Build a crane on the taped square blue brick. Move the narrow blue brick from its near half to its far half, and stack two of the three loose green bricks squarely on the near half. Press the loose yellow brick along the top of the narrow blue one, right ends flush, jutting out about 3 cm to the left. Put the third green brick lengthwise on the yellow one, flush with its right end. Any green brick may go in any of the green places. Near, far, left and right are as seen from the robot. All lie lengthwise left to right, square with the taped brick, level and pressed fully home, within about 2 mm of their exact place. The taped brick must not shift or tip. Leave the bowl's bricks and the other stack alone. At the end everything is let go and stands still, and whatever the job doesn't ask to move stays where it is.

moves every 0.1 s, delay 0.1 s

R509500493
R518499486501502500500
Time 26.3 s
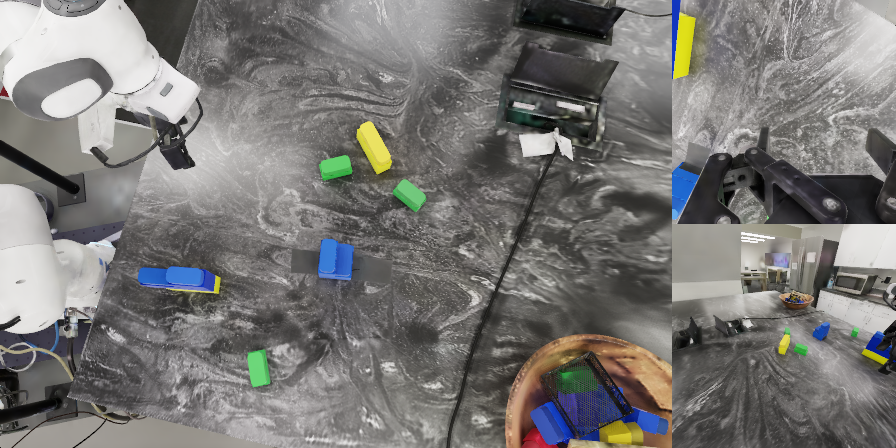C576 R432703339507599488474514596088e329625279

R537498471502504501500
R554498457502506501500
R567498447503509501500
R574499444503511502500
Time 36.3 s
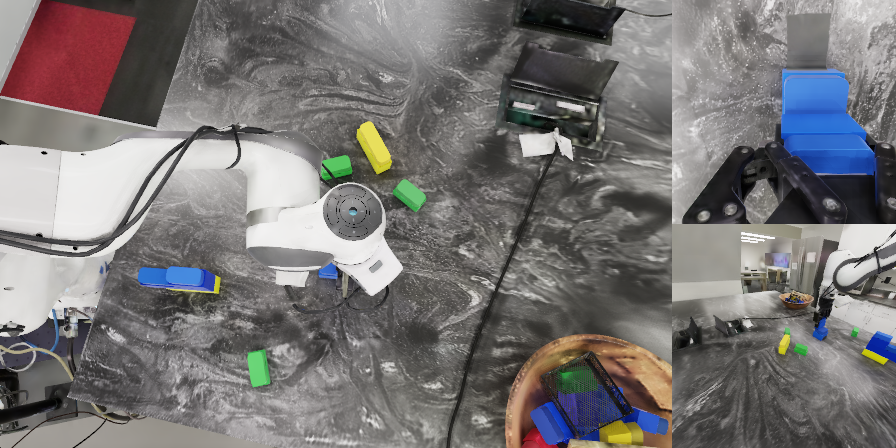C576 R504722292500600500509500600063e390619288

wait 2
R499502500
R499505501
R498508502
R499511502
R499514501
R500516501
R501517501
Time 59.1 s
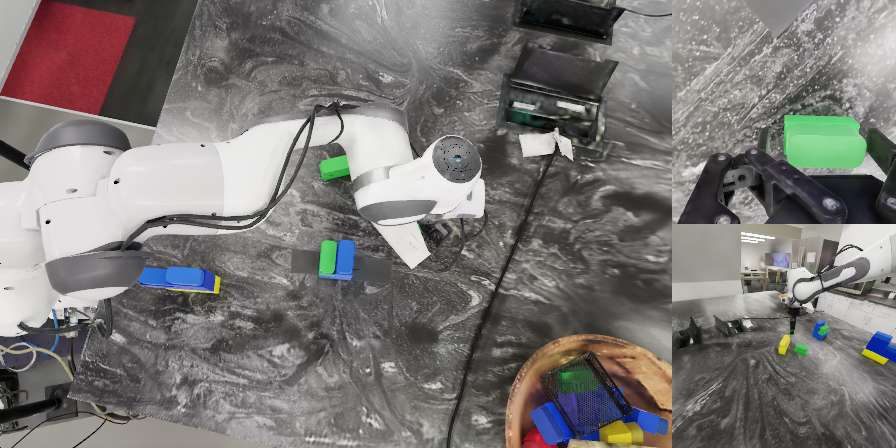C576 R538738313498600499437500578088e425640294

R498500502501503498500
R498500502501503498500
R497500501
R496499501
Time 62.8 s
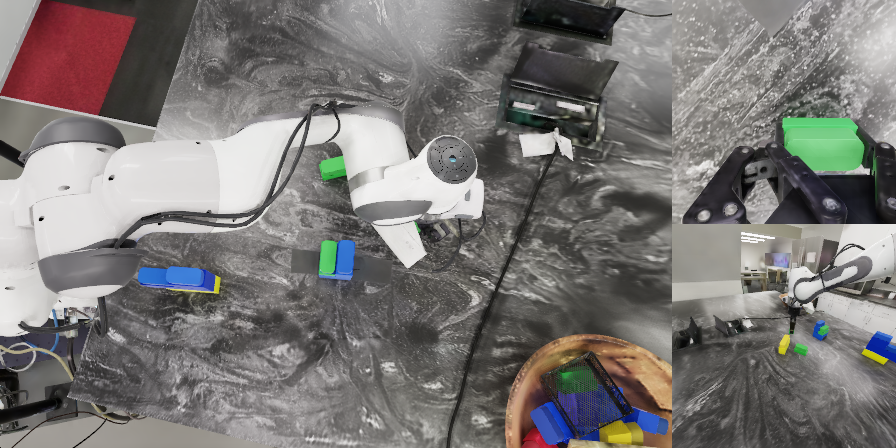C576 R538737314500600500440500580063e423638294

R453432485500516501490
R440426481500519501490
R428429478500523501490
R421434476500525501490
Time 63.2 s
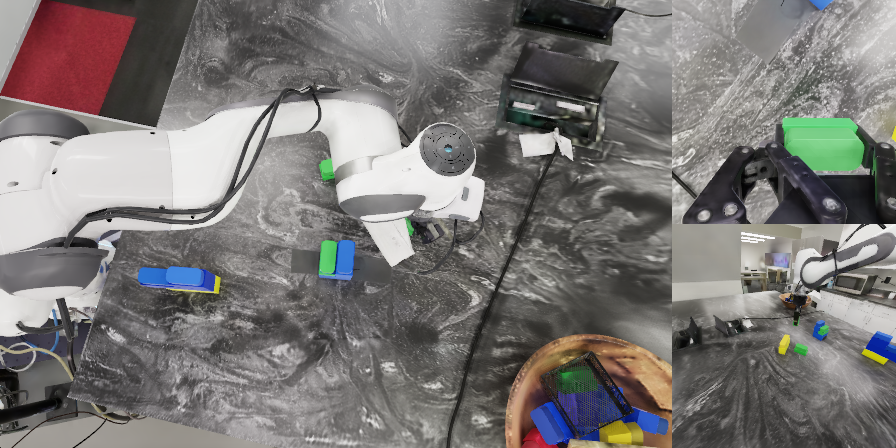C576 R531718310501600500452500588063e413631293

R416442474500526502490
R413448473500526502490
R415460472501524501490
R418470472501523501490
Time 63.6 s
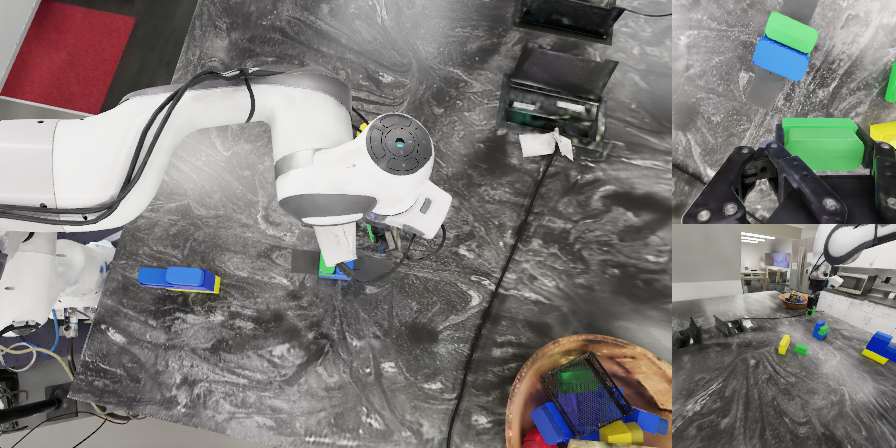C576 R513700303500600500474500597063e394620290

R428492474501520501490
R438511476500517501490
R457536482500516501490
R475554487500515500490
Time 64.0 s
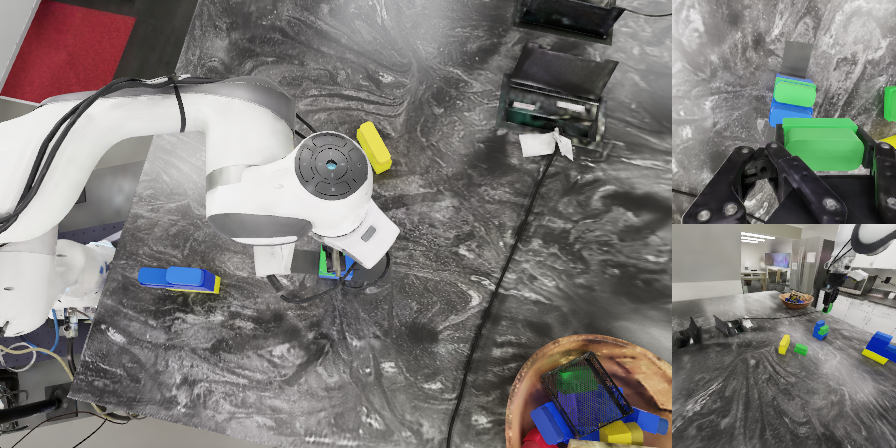C576 R496695295499600500493500600063e378616288

R489559492500513499490
R497557495500511499490
R501543497500508499490
R503531499500505500490
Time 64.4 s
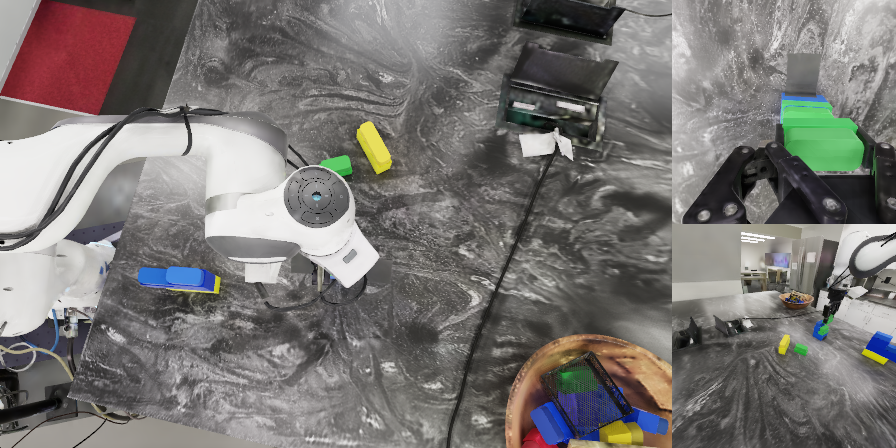C576 R494711293499600500504500600063e377616288

R501517499500504500490
R499507499500503499490
R497502499
R496500499
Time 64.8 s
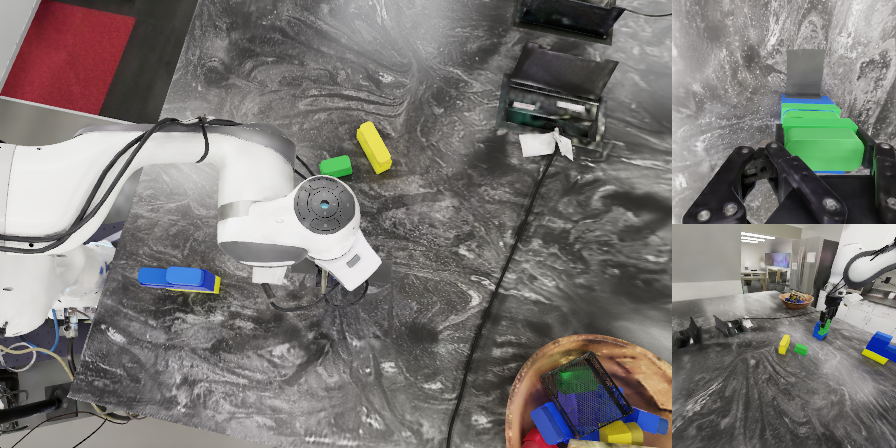C576 R495717293499600500506500600063e381617288

R495500499
R495500499
R495500499
R495499500
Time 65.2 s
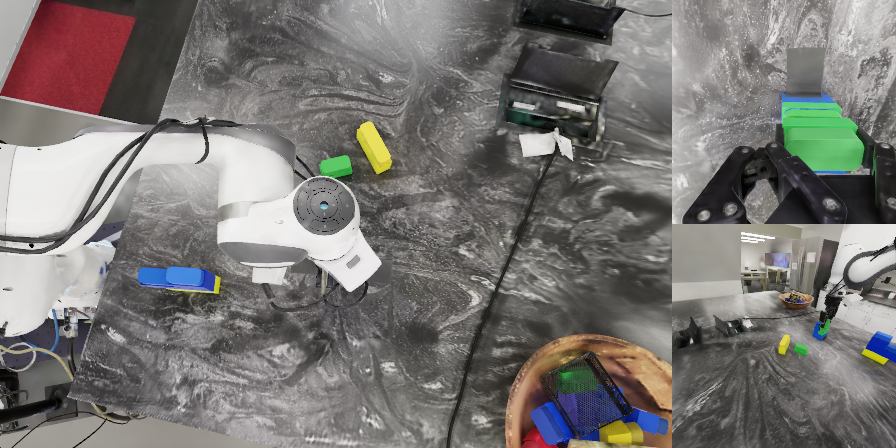C576 R496718292499600500507500600063e381617288

R495498500
R496498501
R498498501
hold
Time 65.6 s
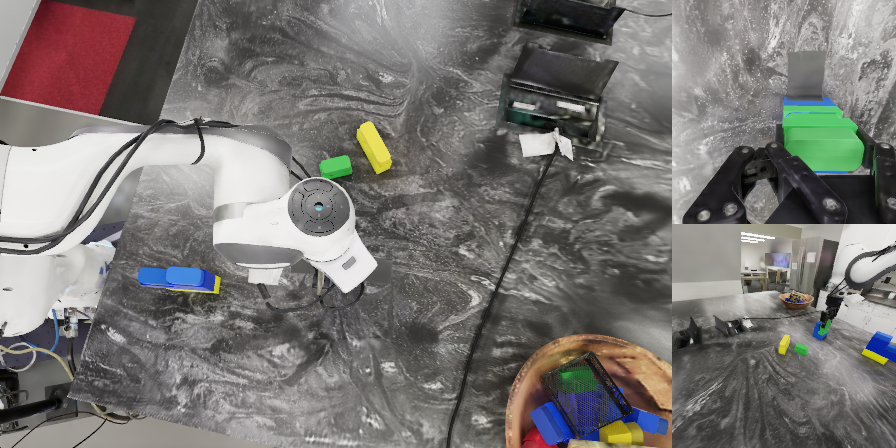C576 R494717292500600500508500600063e379616288

hold
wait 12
R501504500
R501507500
R502509500
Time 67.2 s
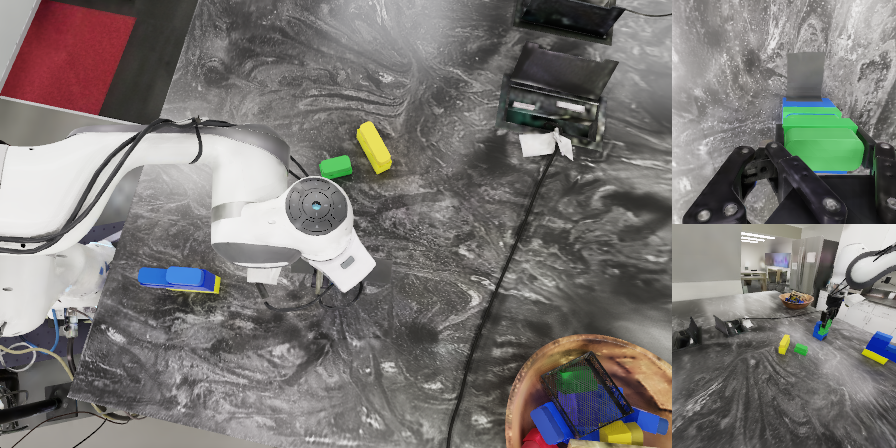C576 R494718292500600500508500600063e379616288

R502511500
R502512500
R501512500
R500512500
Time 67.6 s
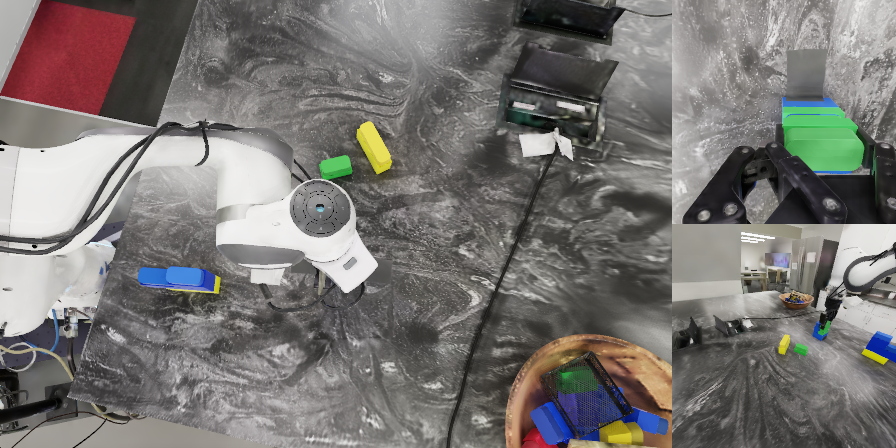C576 R495720292500600500508500600063e381617288

R499512500
R498513500
R498512500
R497512500500500501490
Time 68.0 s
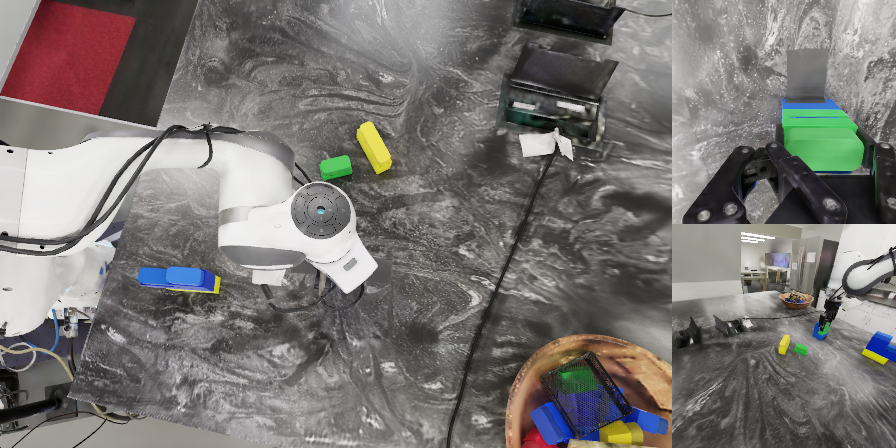C576 R495723292500600500508500600063e382617288

R497512500
R497510500
R497510500
R497509500
R497509500
R497510500
R497509500
R497510500
R497510500
R498505500500500501519
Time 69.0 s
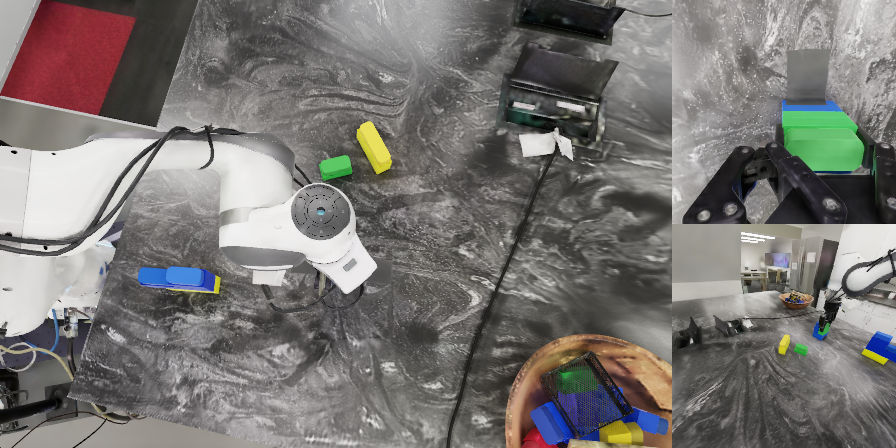C576 R495724292500600500508500600063e382617288

R500500500500500500519
R500500500500500500519
R500500500500500500512
R500489500
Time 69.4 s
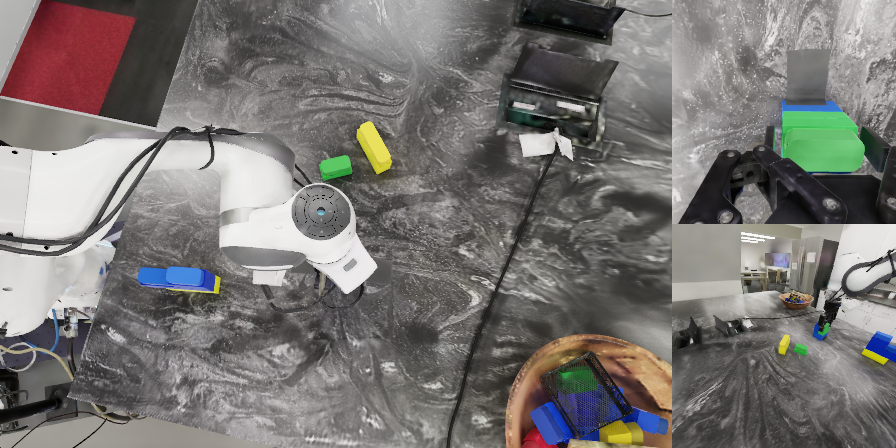C576 R495724292500600500508500600080e382617288

R500479500
R500460500500497500500
R497443501500495501500
R499436510500483501500
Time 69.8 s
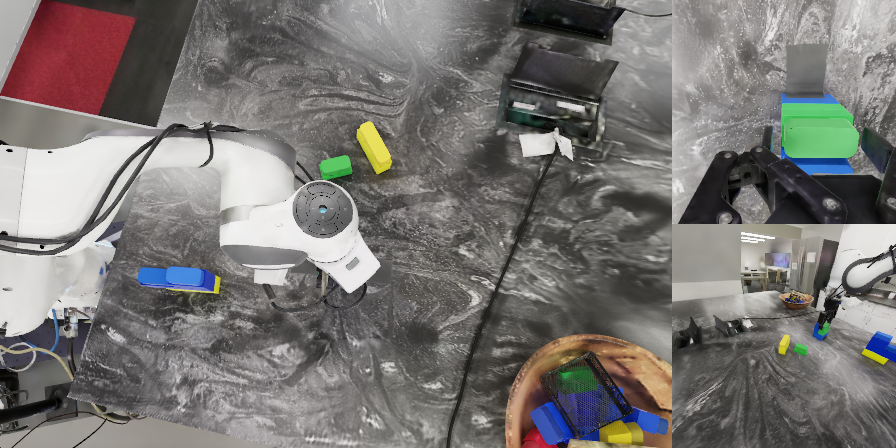C576 R496720292501600500508500600082e381617288

R502437520500472501500
R508452533500462501500
R512468542499456502500
R515484545499453502500
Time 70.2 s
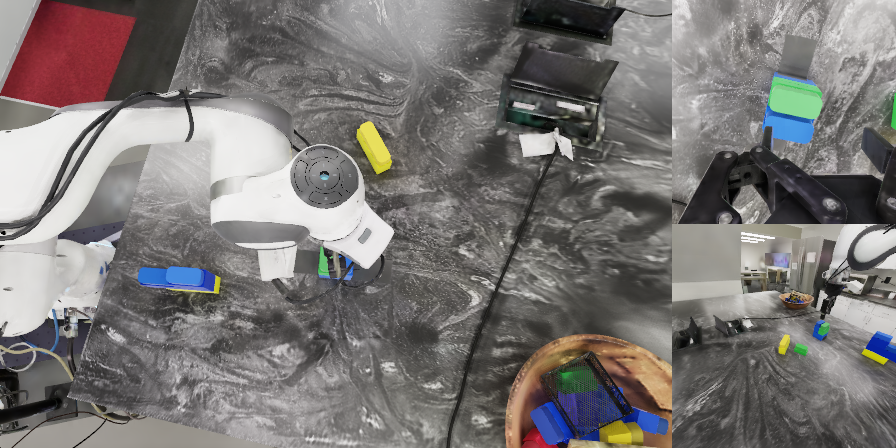C576 R498703299502600501481500598082e379616288

R518495545499452503500
R520502542499452503500
R521505539499451503500
R520507538499451503474
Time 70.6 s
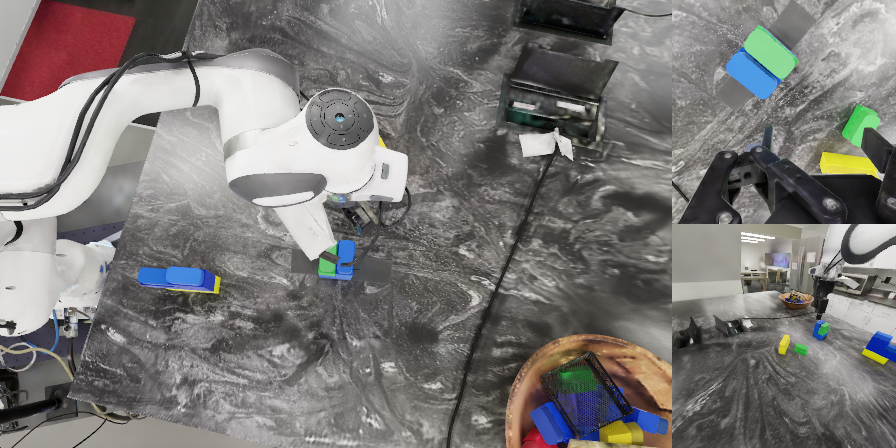C576 R503700313502600501437501578082e384617291

R520508537499451503474
R519510537498451502477
R520511537498451502487
R520514538498451502500
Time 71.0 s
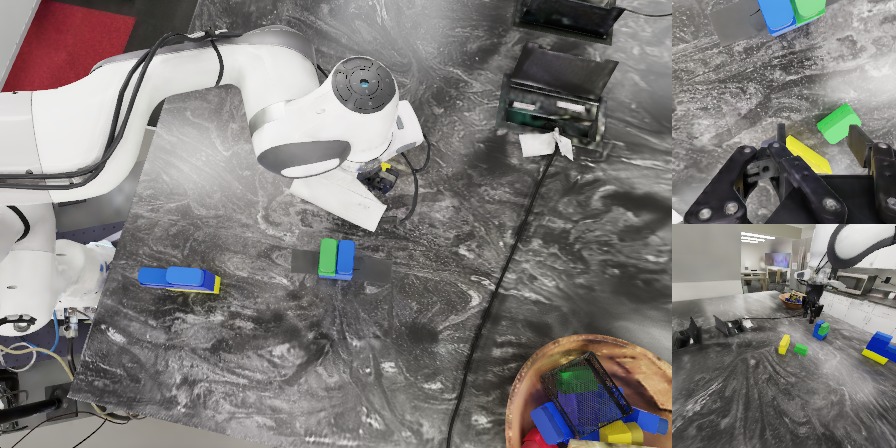C576 R508704325501600502408501539058e392620293

R522516538498451501500
R523522538497451501500
R525527539497451500500
R524531534497458499500
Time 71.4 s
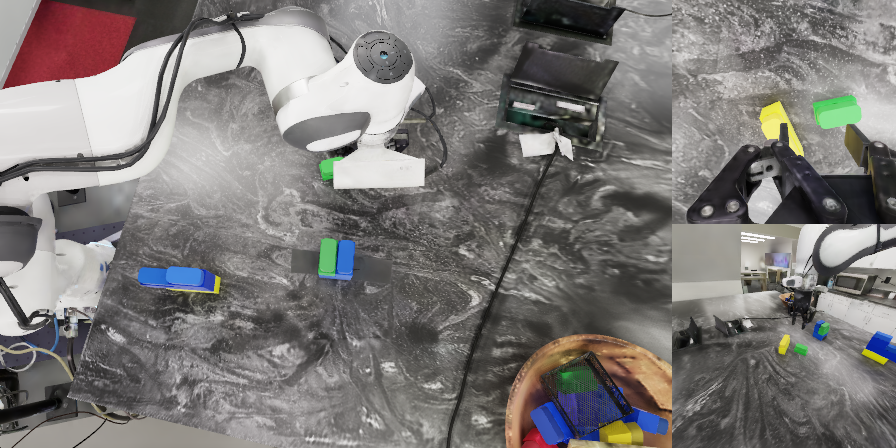C576 R512709336500600503400500497056e400623296

R524534529497465499500
R519529518497477499500
R515523509496486499500
R512512502496492498500
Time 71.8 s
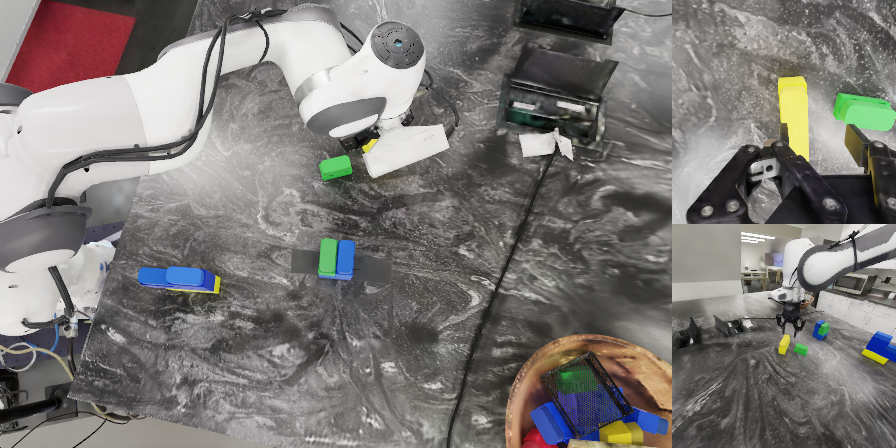C576 R516720347498600503408499461056e409628299

R509504499497495498500
R507499498497496498500
R506497497497497498500
R505497497497497498500
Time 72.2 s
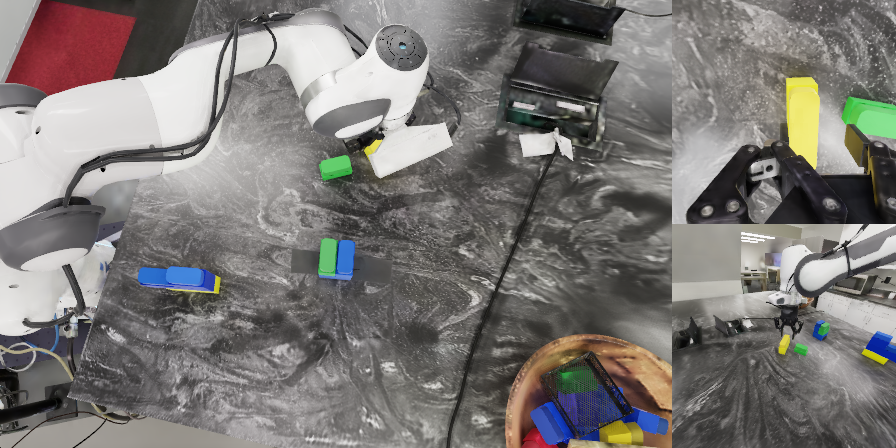C576 R518722348498600503409499458056e411630300

R504498497497497498500
R503499498497498499500
R502500499
hold
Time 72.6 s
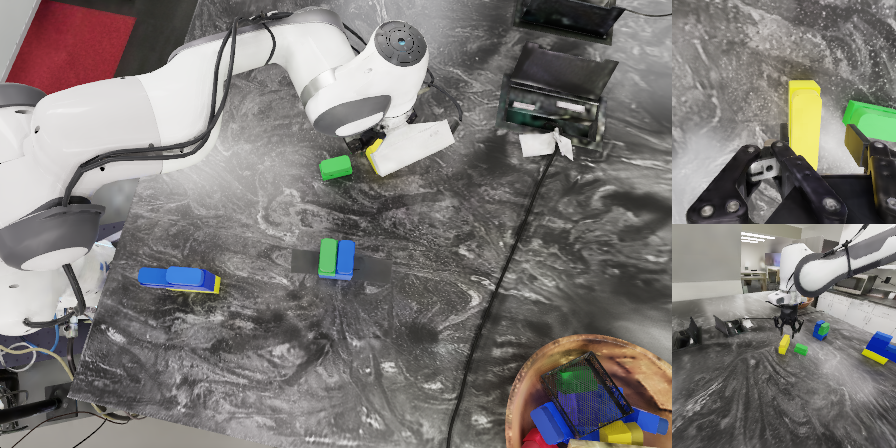C576 R519722348500600501410500456056e411630300

R501501498
R500501498
R500500498
hold
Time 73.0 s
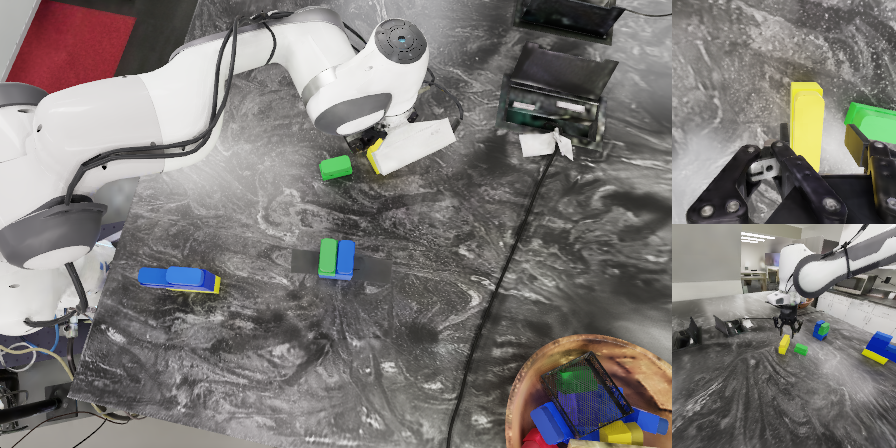C576 R519722348500600500410500456056e412630301

hold
R498499500
hold
hold
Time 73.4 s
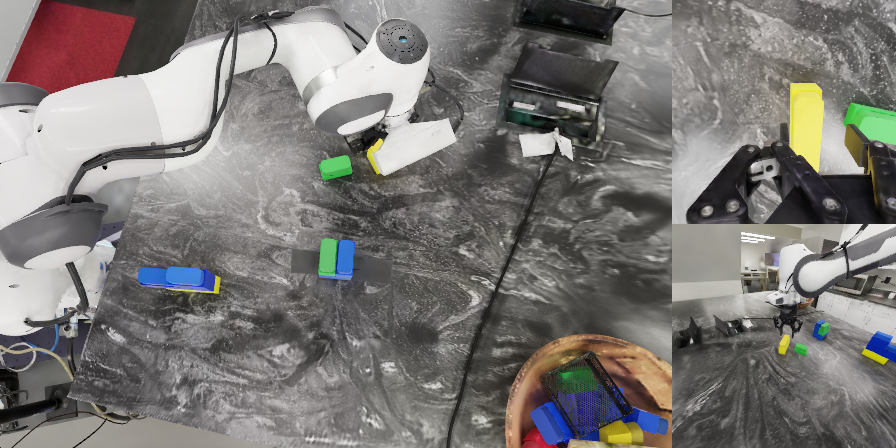C576 R519722347500600500410499456056e412630301

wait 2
R501507501
R502514503500499500500
R504523503
R506530504
R508528504
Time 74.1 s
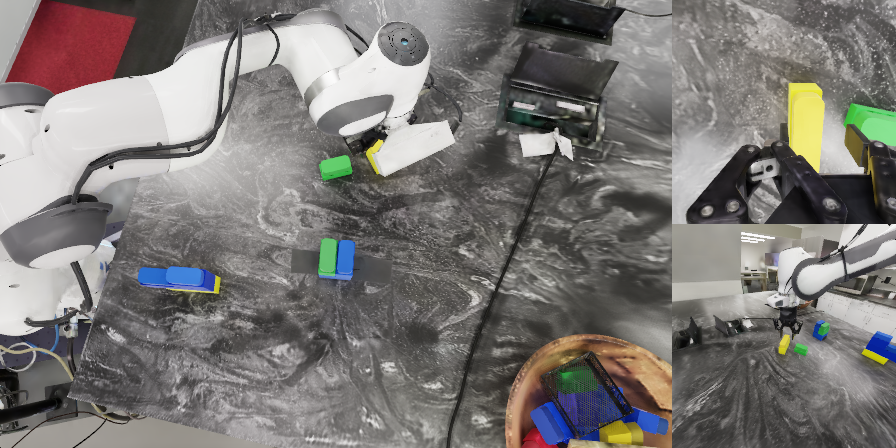C576 R519725348498600499411498455056e413631301

R508524503
R506514502501499498460
R505507502501500497460
R504501501501500497460
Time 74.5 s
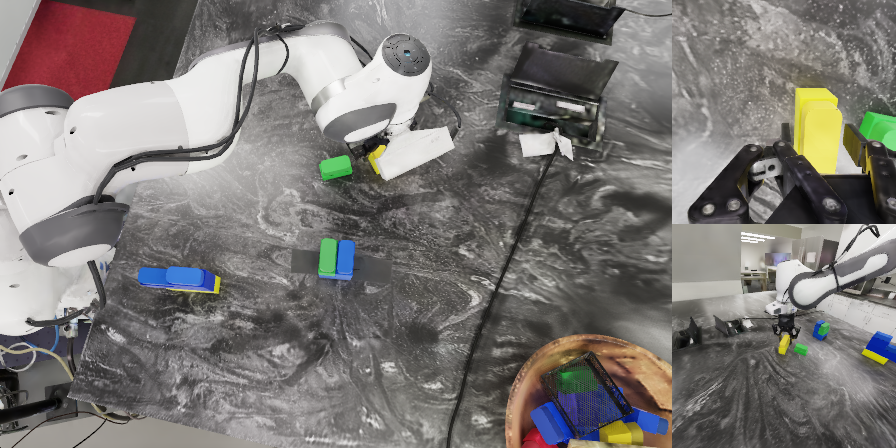C576 R520732348497600499411497455048e416633302

R503500501501500497469
R502500500501500498479
R502500500500500498482
R501501500500500498482
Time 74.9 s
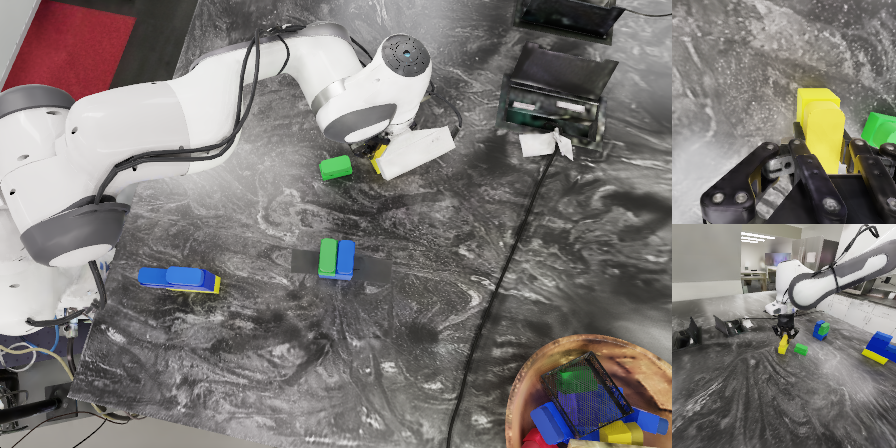C576 R521732349498600500411498455031e416634302

R499501500500500499482
R498501499
R497501499
R497501499
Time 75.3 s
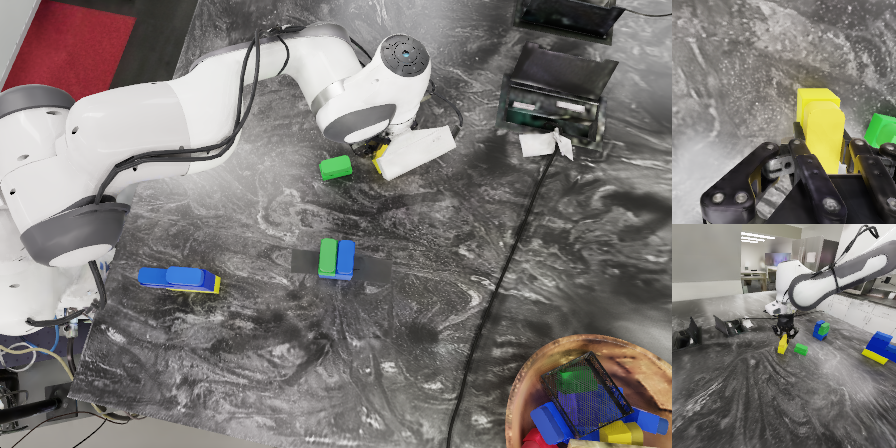C576 R521732349499600500411499455031e416634302

R497500499
R497489499
R497478498
R492460485500505500490
R486443472500509501490
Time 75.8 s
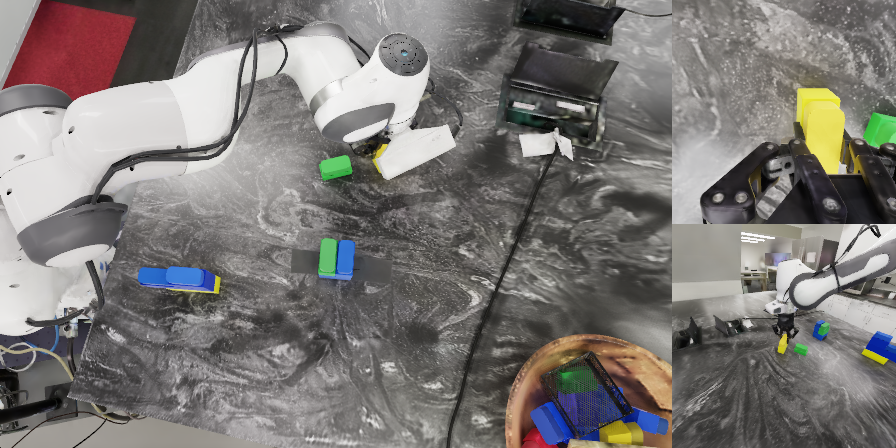C576 R521730349500600500411500455031e415632301

R477435454500514501490
R470434442501518502490
R464440434502522502490
R460447431503524502490
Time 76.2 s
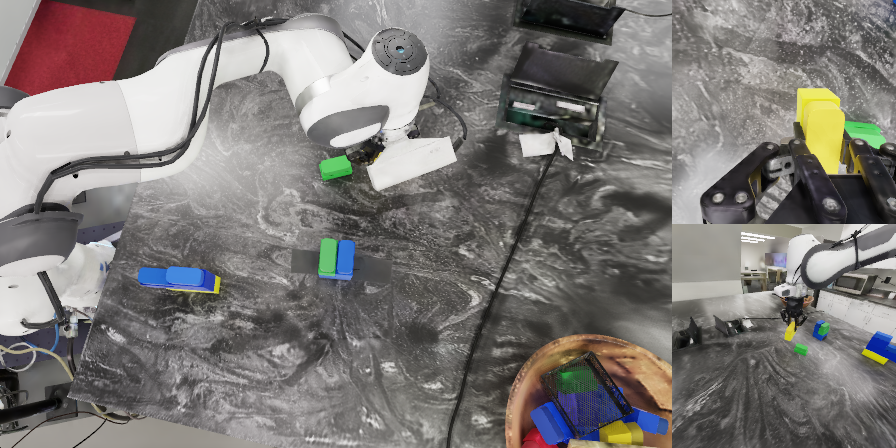C576 R518714335502600497406501467031e406626297

R459456430503524502490
R459463430503524502490
R463474432504521502490
R467483434504519502490
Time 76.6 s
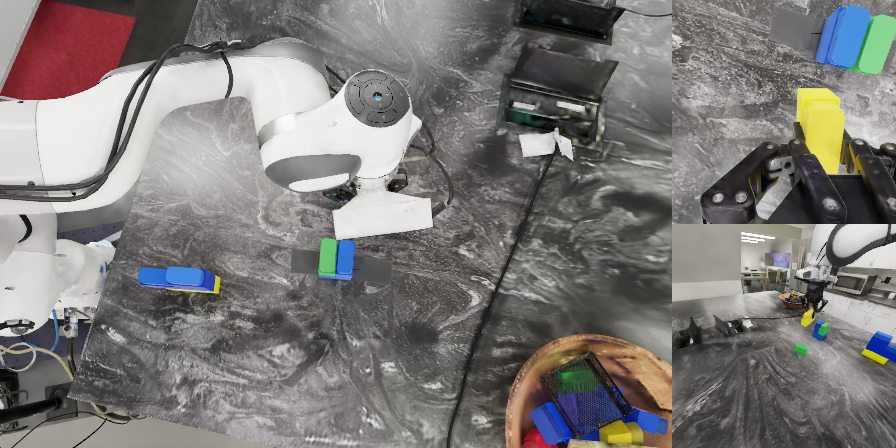C576 R511701314502600497401501487031e393620292

R477501448504515502490
R486515462504512502490
R495521483504507501490
R503522497504504500490
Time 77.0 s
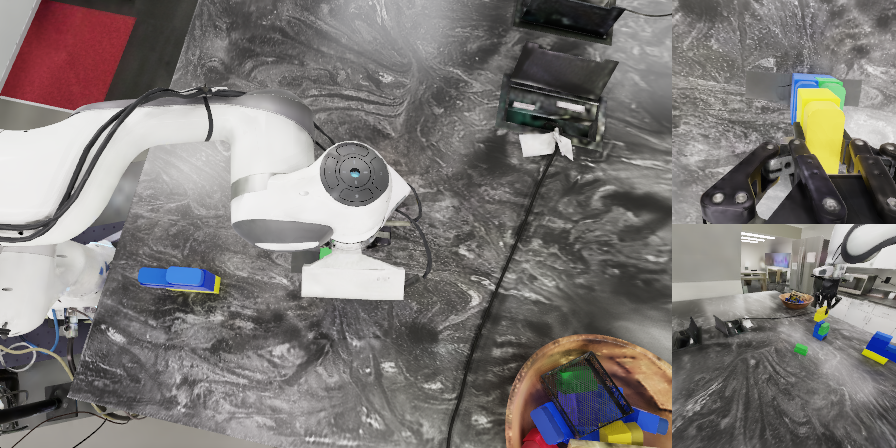C576 R503700293500600497400500504031e384617288

R505512506503502500490
R506504508503502500490
R507499508503502500490
R507496508503501499490
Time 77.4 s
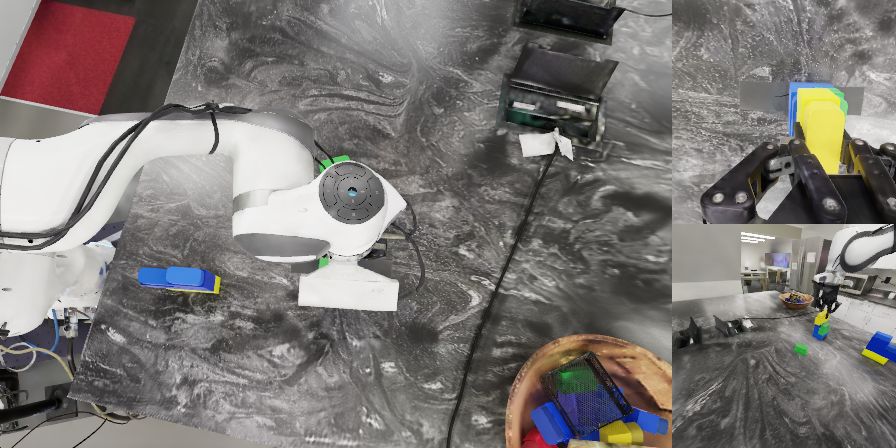C576 R502706290499600497400499507031e385617288

R507496508503501499490
R507496508503501500490
R506497507503501500490
R506497505
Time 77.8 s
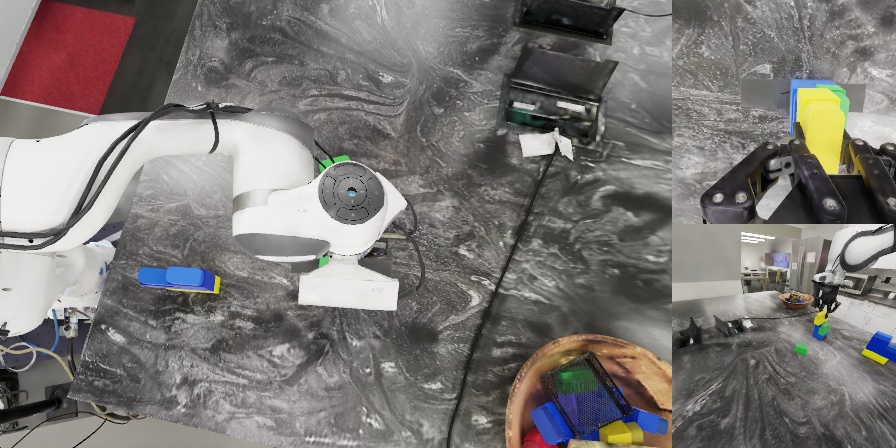C576 R503706291500600498400500507031e385617288

R505498503
R503499500
hold
hold
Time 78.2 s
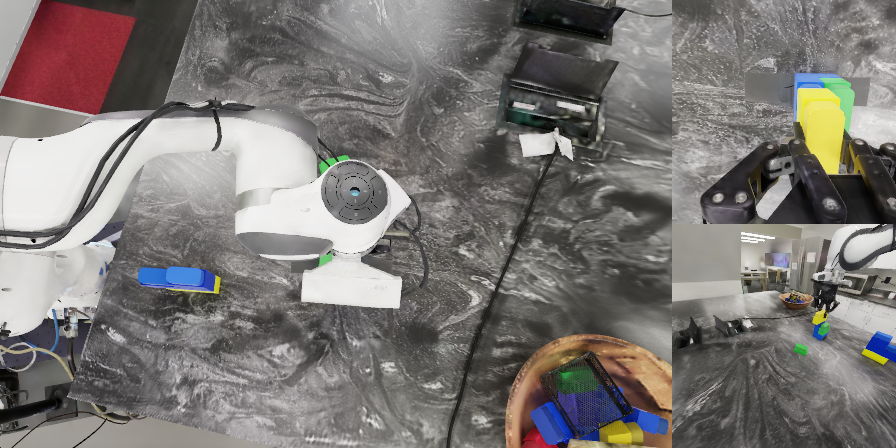C576 R504705292500600500400500508031e385618288

hold
R498499500
R498499501
R498499500
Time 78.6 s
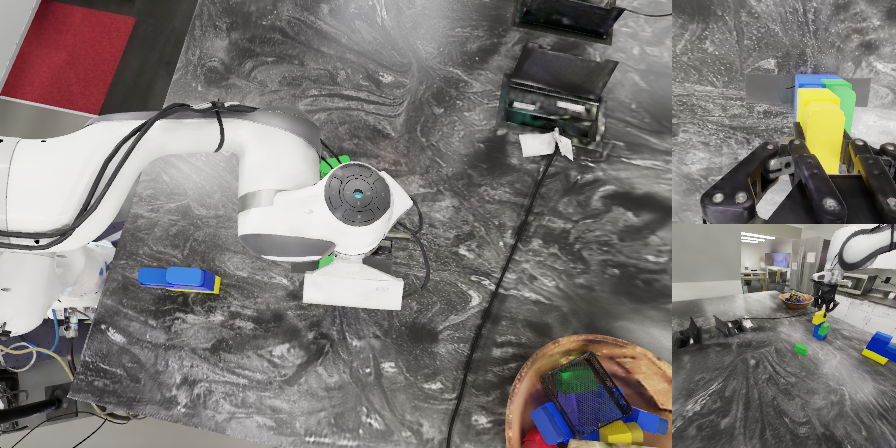C576 R504705292500600500400500508031e386618288

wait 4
R500503500
R501506501
R500509501
R500512501
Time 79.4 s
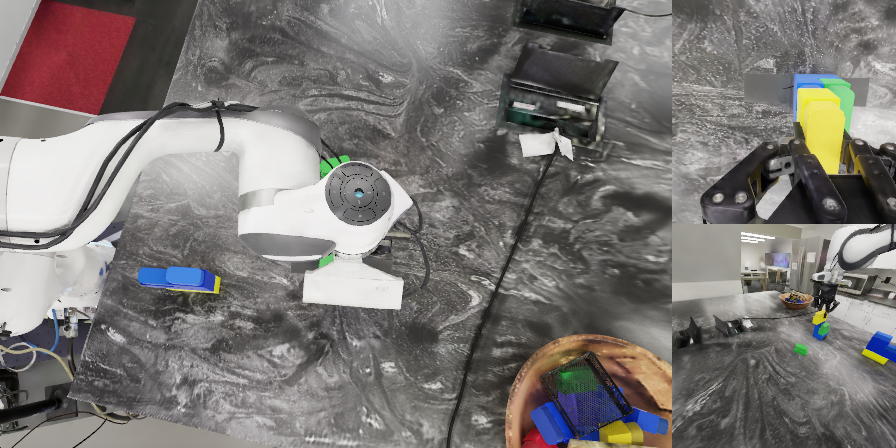C576 R504706292499600500400499508031e386618288

R500514501
R500514501
R501515501
R501515501
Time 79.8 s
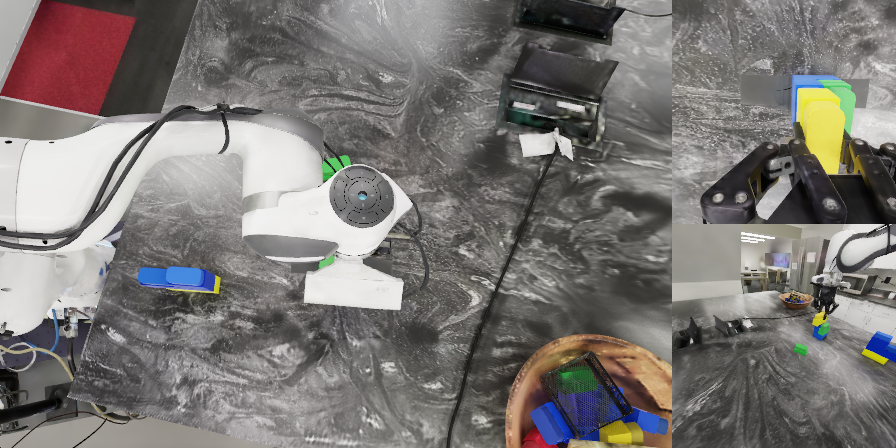C576 R504708292498600500400498508031e387618288

R501515501
R501515501
R500516500
R500517500
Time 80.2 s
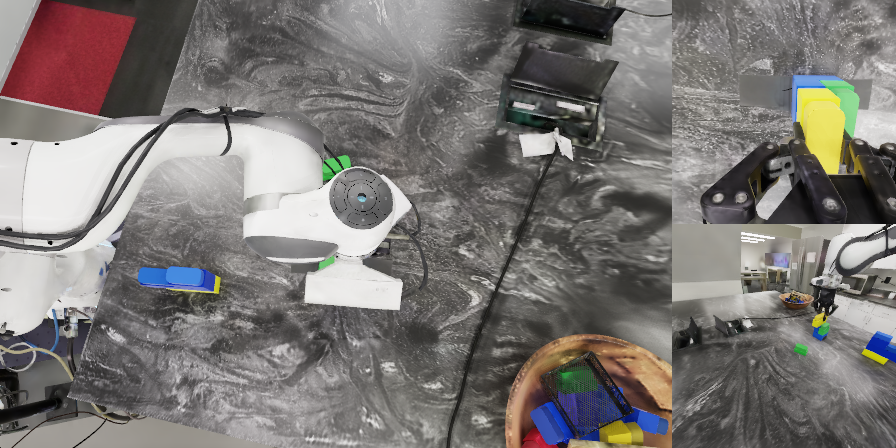C576 R504710292498600500400498508031e388618288

R499517500
R499518500
R499515500
R499512500
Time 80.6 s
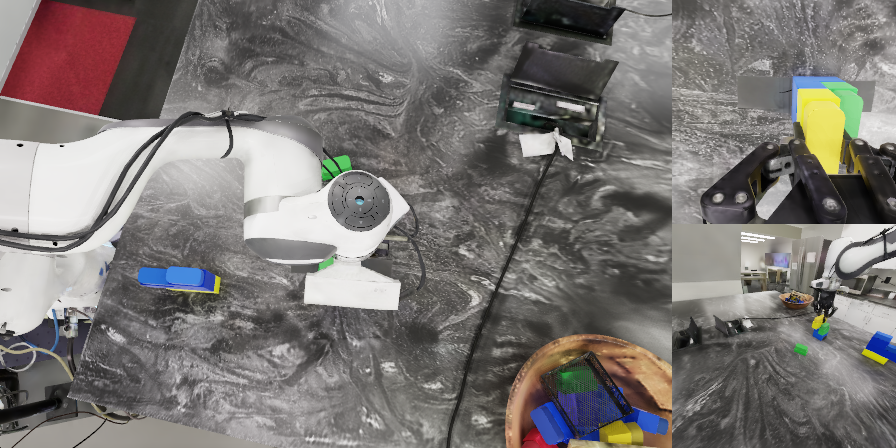C576 R504713292498600500400498508031e388618288

R499510500
R499510500
R499510500
R499510500
R499510500
R499510500
R500505500
R500500500
R500500500500500499523
R500500500500500499523
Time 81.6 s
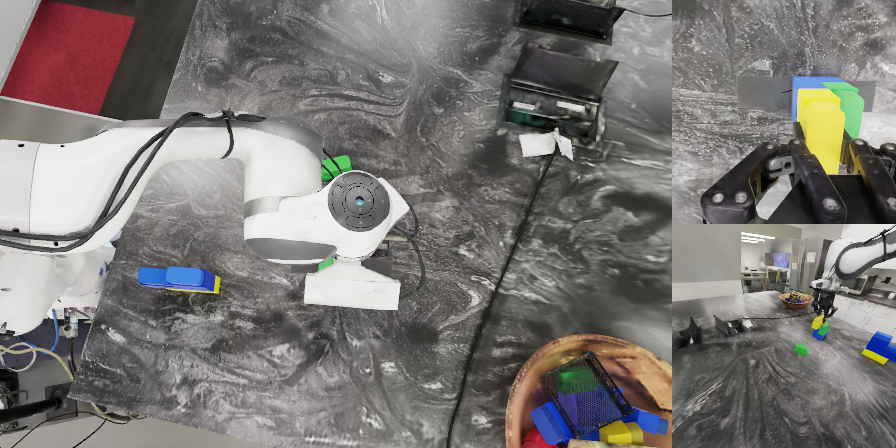C576 R504713292498600500400498508031e388618288

R500500500500500499523
R500500500500500499515
R500500500500500499506
hold
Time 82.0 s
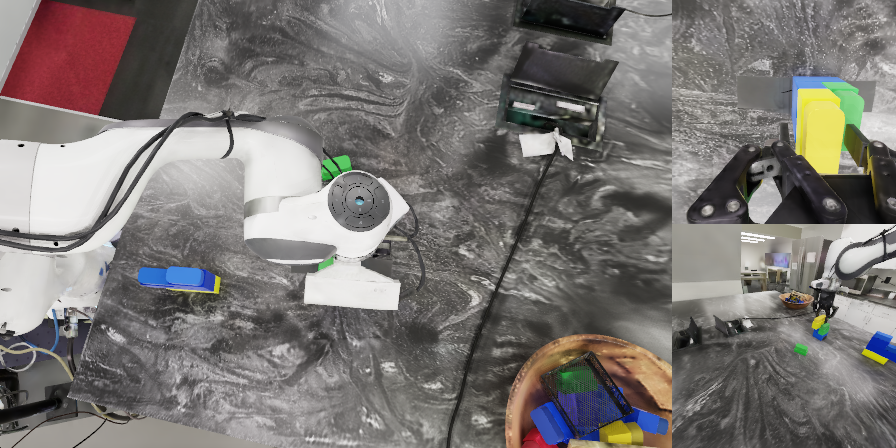C576 R504713292498600500400498508055e388618288

hold
hold
hold
hold
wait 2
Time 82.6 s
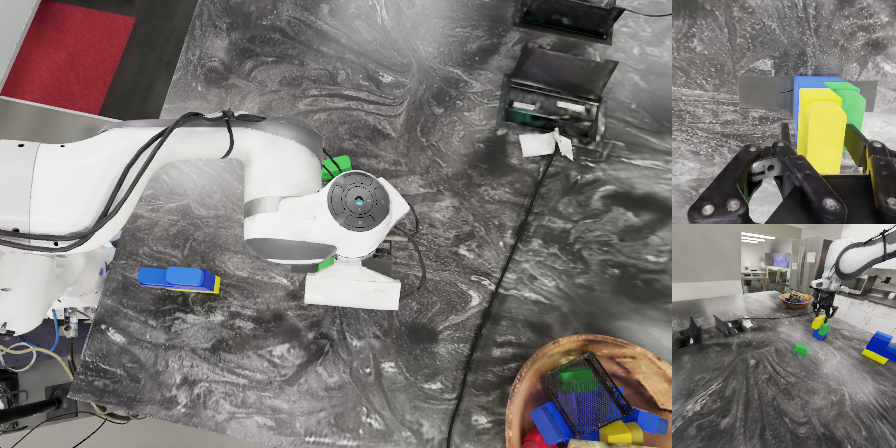C576 R504713292499600500400499508054e388618288

R498490500
R498479500
R498462502500502500500
R497448503500504500500
R495446522500513501500
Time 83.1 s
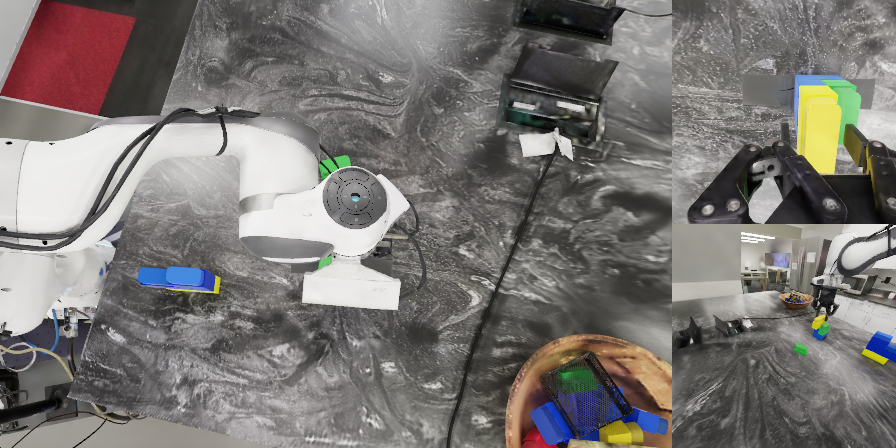C576 R504708292500600500400500509054e386618288

R493449540500521501500
R491468562500531502500
R489484576500539503500
R489504578500545503500
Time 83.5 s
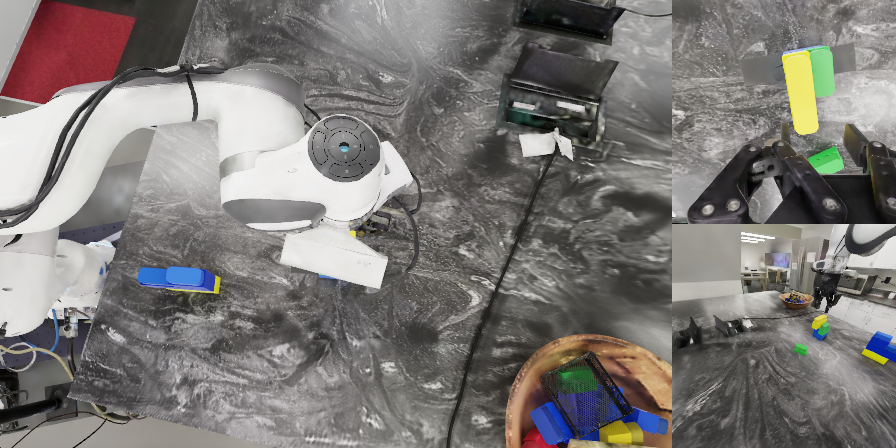C576 R502694304502600501405502531054e382617289

R489517574500547503500
R492534565500549503500
R495548558500549502500
R498561546500546502500
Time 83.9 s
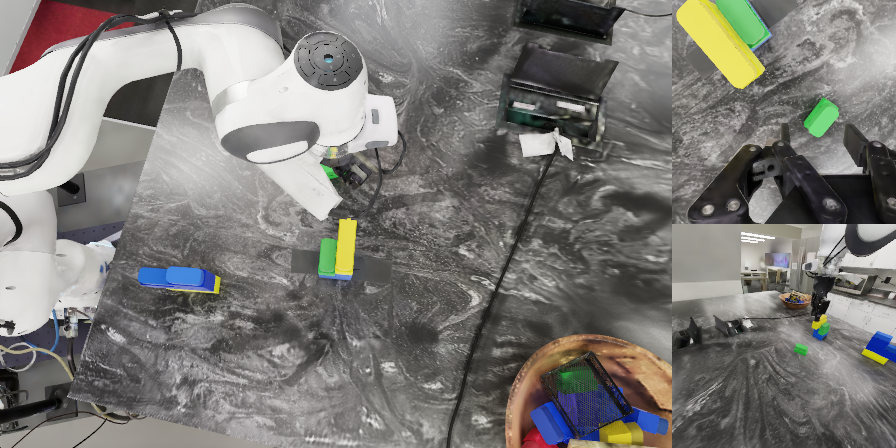C576 R498697328501600501430500571054e383617293

R500569537499542502500
R501566523499533502500
R503560513498525501500
R504545505497516500500
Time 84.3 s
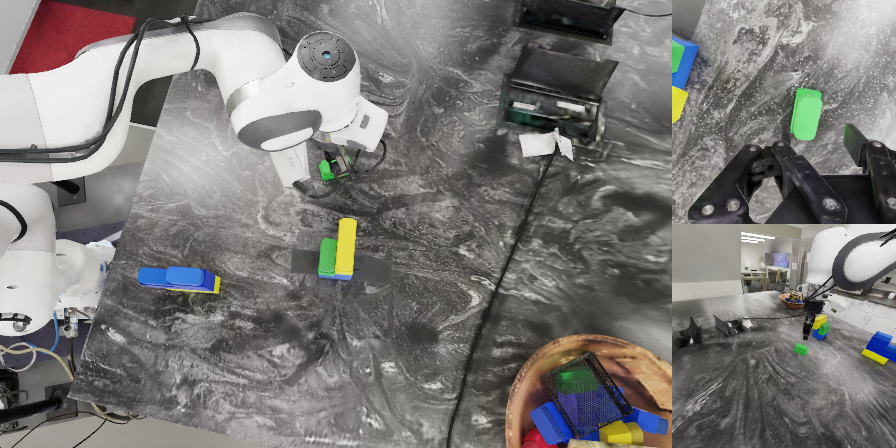C576 R496716340500600503464497593054e388619295

R504532501497509500500
R504518499497504500500
R504509499497501500500
R504504498497500499500
